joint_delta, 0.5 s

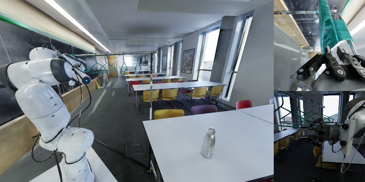R joints 34 -13 27 -117 134 147 -37, 636 -268 645, 99 -9 9, -9 -5 99, 24. Camera -514 35 732, 65 -70 -28, -74 -67 -3

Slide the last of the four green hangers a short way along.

R522646561672541615407500
